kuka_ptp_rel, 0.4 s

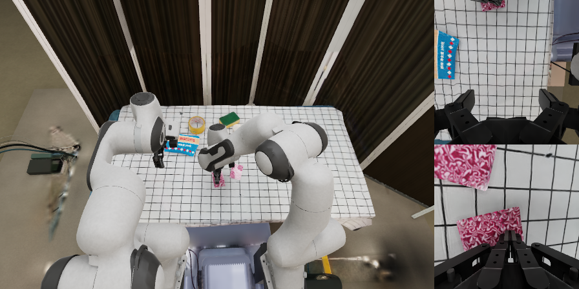R joints 17 25 17 -131 3 140 73, 361 29 23, -32 -1 -95, -95 -4 32, 1. L joints 0 -41 0 -153 -1 112 44, 328 249 318, -1 -2 -100, -100 -2 1, 85. Camera -184 48 1202, 54 -1 -84, 0 -100 2

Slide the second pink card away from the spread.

R: PTP_REL {A1 -2.62, A2 -5.25, A3 0.48, A4 -9.43, A5 1.71, A6 3.98, A7 -3.45}
R: GRIP(0.0)
